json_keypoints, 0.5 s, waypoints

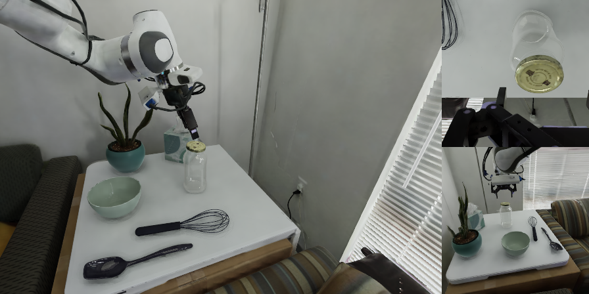R 841 67 222, 26 -18 -95, 57 82 0, 88. Camera 330 -350 508, 77 46 -45, 53 -84 6
{"arm": {"points": [810.2, 88.4, 335.8, 810.3, 22.3, 222.0, 871.9, 110.8, 221.8]}}

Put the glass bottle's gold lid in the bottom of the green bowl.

{"arm": {"points": [821.1, 77.9, 282.7, 821.1, 12.8, 168.5, 882.4, 101.3, 168.7]}}
